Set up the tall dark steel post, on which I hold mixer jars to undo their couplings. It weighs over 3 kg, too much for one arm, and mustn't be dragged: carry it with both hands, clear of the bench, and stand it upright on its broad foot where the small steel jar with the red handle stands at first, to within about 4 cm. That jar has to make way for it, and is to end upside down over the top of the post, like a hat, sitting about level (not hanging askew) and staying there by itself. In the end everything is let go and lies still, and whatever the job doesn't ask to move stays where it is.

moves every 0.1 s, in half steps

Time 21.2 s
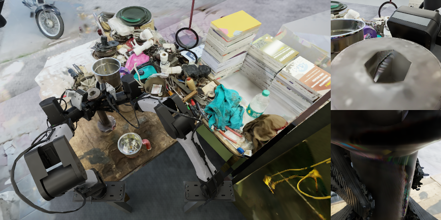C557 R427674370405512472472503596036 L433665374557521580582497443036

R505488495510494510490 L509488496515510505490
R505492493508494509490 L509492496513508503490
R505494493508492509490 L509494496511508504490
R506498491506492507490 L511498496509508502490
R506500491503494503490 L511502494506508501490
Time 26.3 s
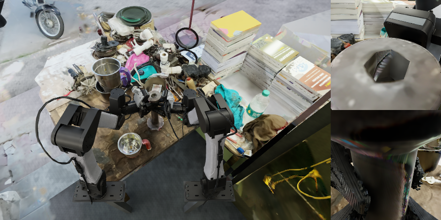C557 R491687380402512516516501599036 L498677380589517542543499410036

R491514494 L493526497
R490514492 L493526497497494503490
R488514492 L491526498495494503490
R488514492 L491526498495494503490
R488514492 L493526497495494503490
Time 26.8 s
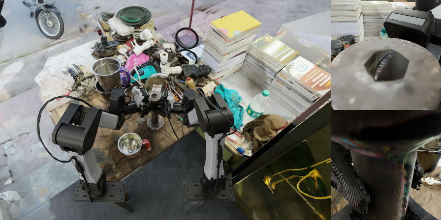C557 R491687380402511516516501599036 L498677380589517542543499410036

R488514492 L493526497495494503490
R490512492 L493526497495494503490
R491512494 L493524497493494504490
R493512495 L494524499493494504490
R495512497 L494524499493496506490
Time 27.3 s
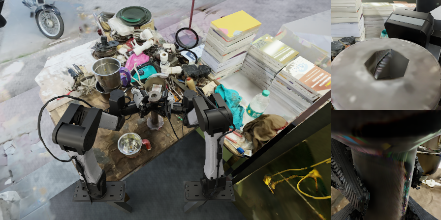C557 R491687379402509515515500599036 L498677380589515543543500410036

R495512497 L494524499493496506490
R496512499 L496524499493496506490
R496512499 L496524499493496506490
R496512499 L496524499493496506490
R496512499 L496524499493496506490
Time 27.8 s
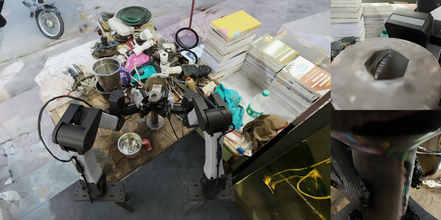C557 R491687379401508515515500599036 L498677380589515543543500410036

R496512499 L496524501493496506490
R496512499 L496524501493496506490
R496512499 L496524501493496506490
R496512499 L496522501493496506490
R498510498 L496522501493496504490
R498510498 L496522501493496504490
R498510498 L496522501493496504490
R498510500 L496522501493496504490
R498510500 L496522501493496504490
R498510500 L496520501493496504490
R498510500 L496520501493496504490
R498510500 L498520500493496504490
R500510500 L498520500493496504490
R500510500 L498520500493496506490
R500510500 L497520503493496506490
R500510500495502497536 L497520503493496504535
R500510500495502497536 L497520503493496504535
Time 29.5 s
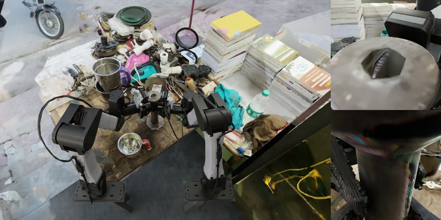C557 R489687378401508514514497599054 L497678380589515543543504410054

R500510500493502497530 L498520502490496502530
R513508512487506499500 L504518499481496498500
R515508513484508499500 L504518499477494497500
R515508513484508499500 L504518499477494497500
R515508513484506499500 L504516499479496496500
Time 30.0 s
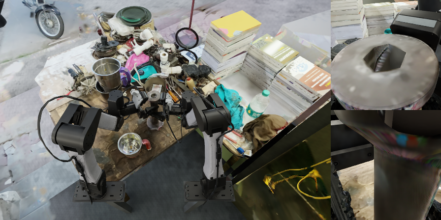C557 R488687377401509513512495599070 L496678380588515544543508410069

R531506510487508499500 L490514492479496496505
R544502505491508496500 L473512487481498498505
R576500500494512493500 L446508477485500499510
R600492497498514490500 L424496469490500500507
R592498472500506490500 L409472474500504498509
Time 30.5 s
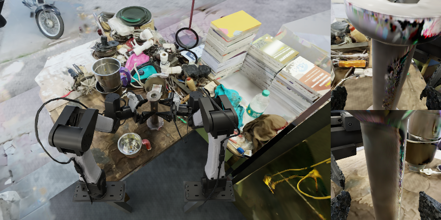C557 R500687379403513520520502598070 L489686377585526545548494413081

R574522445494498491500 L410448482507508496505
R526566411480484494500 L414426498517510494505
R489586392473476498500 L415420504519512494500
R468584390474472502495 L417412514523514495500
R460584390474470503495 L416406518525514495500
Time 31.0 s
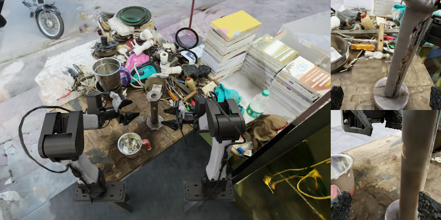C557 R503695366402516512513510599067 L470685376585529545549489414087

R461586392472472504495 L415408514526514497505
R463578393477472505500 L414410508522514495505
R468564407483476506500 L423418504522514495500
R473552420487478505500 L433428502517512494500
R481536439491484506500 L452448496512512491500
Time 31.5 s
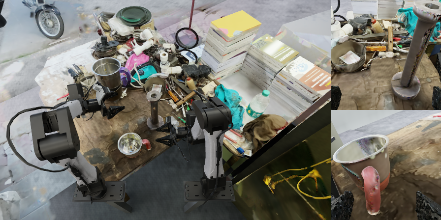C557 R496708349401516495499524597064 L455676379585529543546495411092

R486526452493486506500 L464456495510510490500
R494518464495490503500 L477456499512506489500
R498512474497494503500 L482452504516504490500
R502508479497496503500 L486450509516502490500
R502510479495496503500 L484450514519500492500
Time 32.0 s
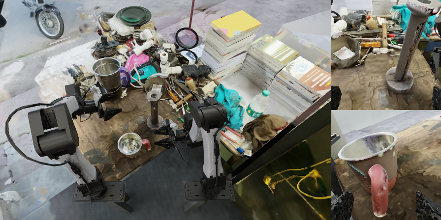C557 R495709347401515492496524597064 L453677377587530539543492410092

R503512477494494501500 L483448518519500492500
R503514477492494502500 L482448520519500492500
R502512479494496499500 L485452517517500492500
R503512483494496499500 L494468509513500493500
R502508489 L500484500505502495500
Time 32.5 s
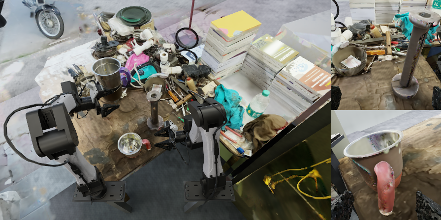C557 R495710344401514490494526596064 L451672379588525541543497410092

R501504496 L502492500
L500496500
hold
hold
hold
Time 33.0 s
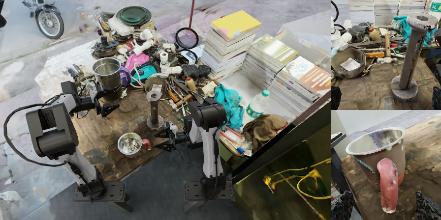C557 R495711343402514489493528596064 L451671379588523541542497409092

R499498504
R499498504
R499498504
R499498504
R499498504
R499498504
R499498504
R488506502502498502500
R476514501500492502500
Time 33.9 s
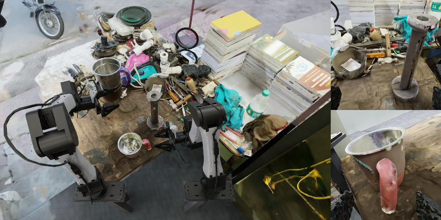C557 R494712343402514488493528596064 L451671379588523541542498409092

R454524497500484502500
R438526495503480503500
R437522493503480503500
R443518490501482504500
R458506497503488503500
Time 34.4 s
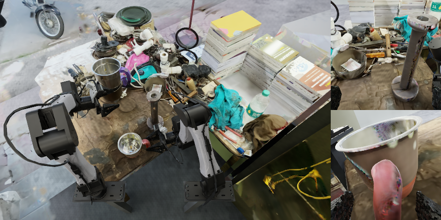C557 R483717341404512474478528594064 L451671379588523541542498409092

R469502498503492503500
R484500499
R494500499
hold
hold
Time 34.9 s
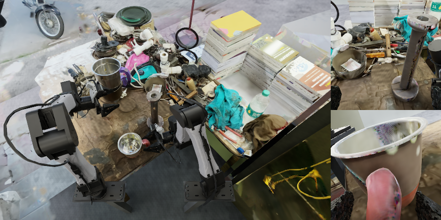C557 R480717341405512472476528593064 L451671379588523541542498409092

hold
hold
hold
hold
hold
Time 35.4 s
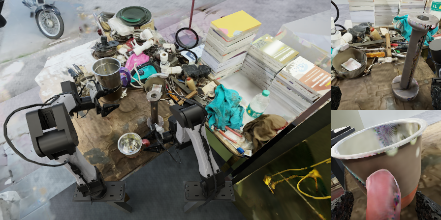C557 R480717341405511472475527593064 L451671379588523541542498409092

hold
hold
R500502500500500498460
R500502500500500498460
R500502500498500498460
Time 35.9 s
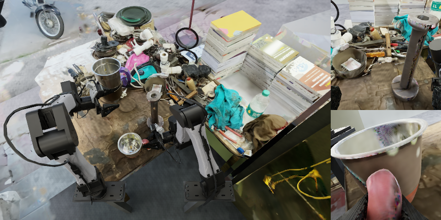C557 R480717341405511472475527593026 L451671379588523541542498409092

R500502500498500498475
R500502500500500498476
R500502500500500498476
hold
R502478498498502498490
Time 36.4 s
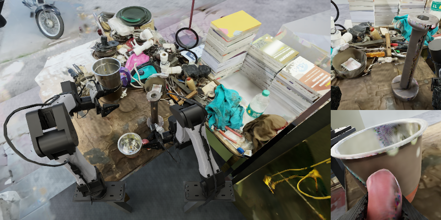C557 R480717341405511471475527593026 L451671379588523541542498409092

R503456495495502497490
R508412488484504493490
R509372484476504493490
R511344485463506491490
R515342485448510487490
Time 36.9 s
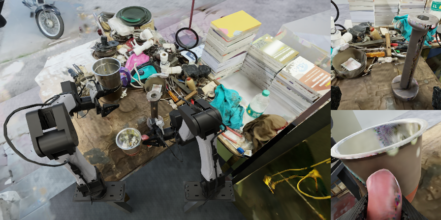C557 R481699339404515475482539590026 L451671379588523541542498409092

R519370484428512479490
R521396483413514474490
R521416485404516471490
R522416495402518472490
R519404504407520477490
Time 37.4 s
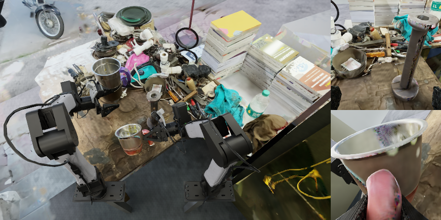C557 R485682336405520477502579561026 L451671379588523541542498409092

R518394506410520480490
R518394506410520482490
R517396504411518484490
R518398506409518487490
R518398506409520487490
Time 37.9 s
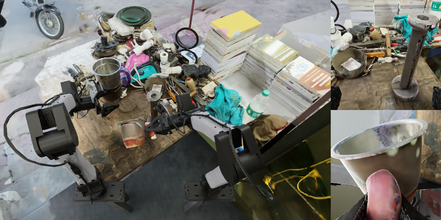C557 R487670338405525479521596516026 L451671379588523541542498409092

R520400506410520489490
R520398506410520491490
R520402506411522494490
R518404508409522497490
R518408508410522499490
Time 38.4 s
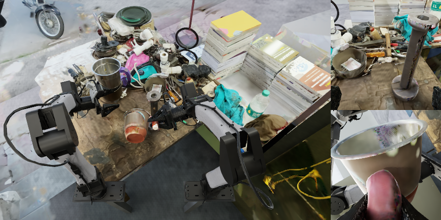C557 R491660341406527481533586461026 L451671379588523541542498409092

R517406513410522501490
R516410517409520503490
R514418519403520504490
R513426524399520507490
R514426526400522509490
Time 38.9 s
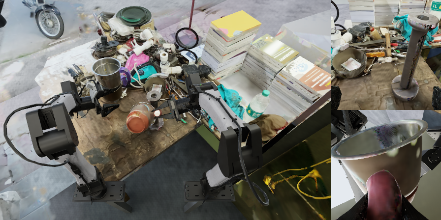C557 R495651346406528483529547417026 L451671379588523541542498409092

R517422539401524513490
R518418555401528517490
R515426562408526520490
R511436559417522522490
R504444548431516523490
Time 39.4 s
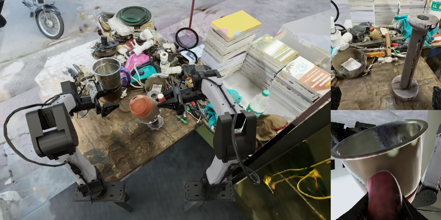C557 R499647357404525487514501401026 L451671379588523541542498409092

R500448539444512524490
R499448523460508525490
R499444513472506524490
R499444506481506525490
R499444506485506526490
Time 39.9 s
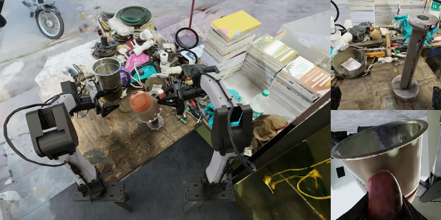C557 R499648360404524486511486402026 L451671379588523541542498409092

R500446508489506525490
R500446508489506525490
R497450507493504524490
R497456505494504522490
R496466501496502517490
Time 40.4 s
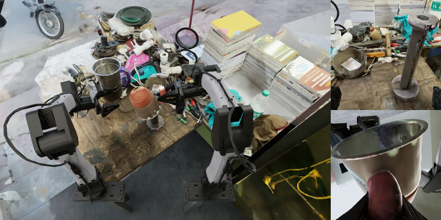C557 R499644361402517487509481402026 L451671379588523541542498409092

R496476501499500513490
R498482500504500509490
R500488500505500505490
R500494500
hold
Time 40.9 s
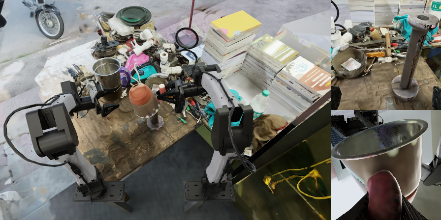C557 R499641361402513488510480402026 L451671379588523541542498409092

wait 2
R506502527502502502490
R511504559502506502490
R510508557500506502490
R514524565496508501490
R515532570494508499490
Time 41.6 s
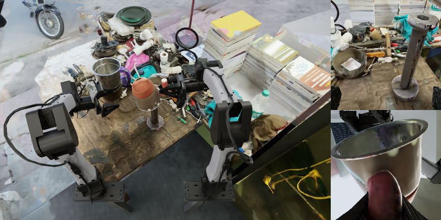C557 R501641369401512492506483402026 L451671379588523541542498409092

R511524563496506501490
R517542560496506499490
R517558552494506499490
R519580541494506499490
R517590531494506499490
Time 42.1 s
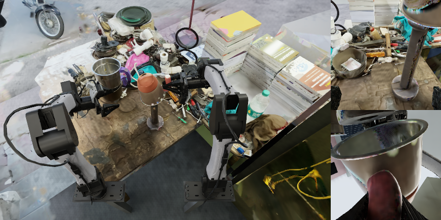C557 R505648379401512496501480402026 L451671379588523541542498409092

R512576518
R509574512
R506572511496502499490
R508572507494502499490
R507568505492502500490
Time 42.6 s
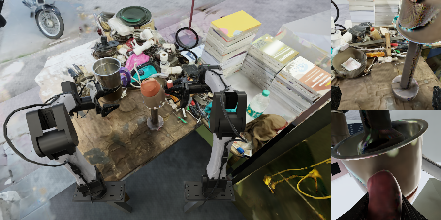C557 R507656380401512498500480402026 L451671379588523541542498409092

R505554505494502499490
R505550503494502499490
R504550501492502500490
R502548502490502500490
R504548501487502499490
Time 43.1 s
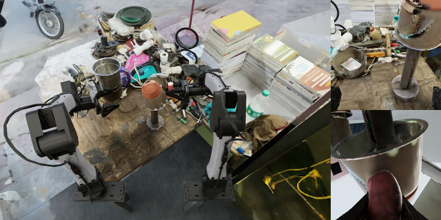C557 R508660381401512499499480402026 L451671379588523541542498409092

R504550501485502499490
R504548501485500499490
R502546502485500499490
R502540498487500499490
R499528496490500500490
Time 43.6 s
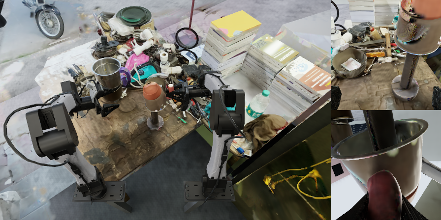C557 R508664382401512499498477403026 L451671379588523541542498409092

R499522496490500500490
R501522496490500500490
R501522496492500500490
R501520496492500500490
R501514494492500500490
R499508496
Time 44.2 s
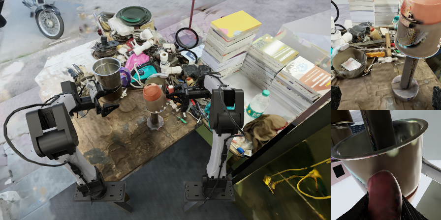C557 R508666381401512499498475403025 L451671379588523541542498409092

R499504496
hold
hold
hold
hold
R500500500500500498540
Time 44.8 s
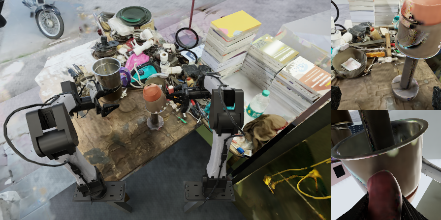C557 R508666381401511499498474404029 L451671379588523541542498409092

R500500498500500498540
R500504498499500496540
R502514498500498490513
R502516498501498487508
R502516498501498487500
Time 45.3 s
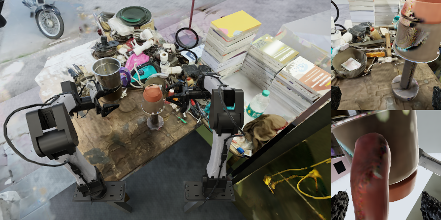C557 R508665381400507499499472404074 L451671379588523541542498409092

R502516500504498489500
R502514500504498489500
R500508502505498493500
R517502503503504493500
R531496504503510495500
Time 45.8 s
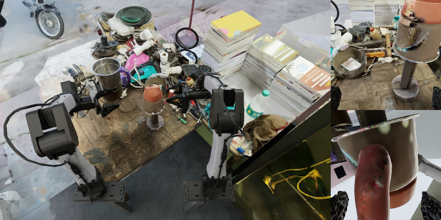C557 R508667381401512499498472404075 L451671379588523541542498409092

R562490503503518495500
R584482501503526495500
R595476496505530493500
R596476490505530493500
R579480489503526493500
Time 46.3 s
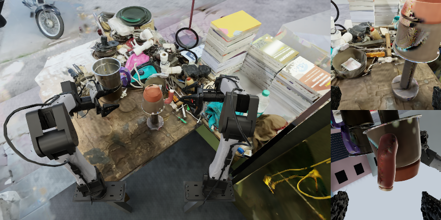C557 R527665381403517518478473406075 L451671379588523541542498409092

R567486490501522496500
R547490488499516496500
R534490489500512498500
R518492488500506498500
R506492491
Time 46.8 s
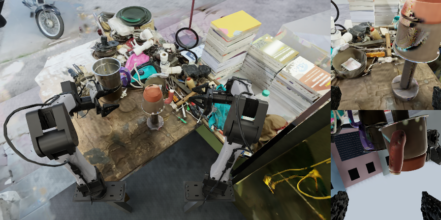C557 R536664381406519527469474409075 L451671379588523541542498409092

R500494490
R498492490
R498492492
R498492492
R498492492
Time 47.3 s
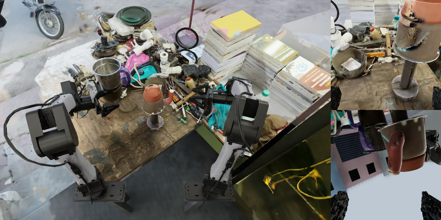C557 R536664380406520527469473409075 L451671379588523541542498409092

R499494494
R499496496
hold
hold
hold
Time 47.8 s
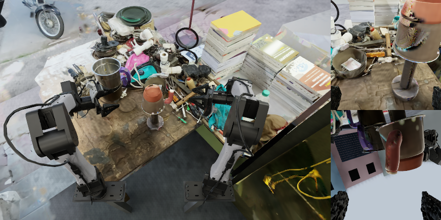C557 R536663380406520527469473409075 L451671379588523541542498409092

hold
hold
hold
hold
hold
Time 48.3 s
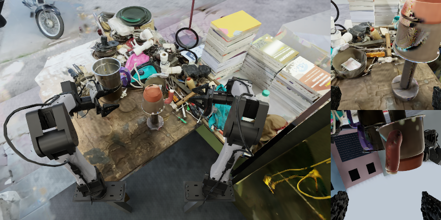C557 R536663380406520527469473409075 L451671379588523541542498409092

hold
hold
hold
hold
hold
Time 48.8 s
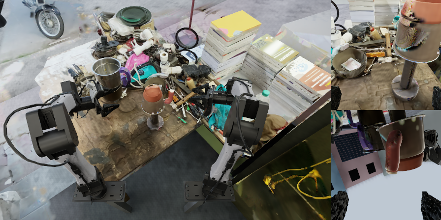C557 R536663380406520527469473409075 L451671379588523541542498409092

done
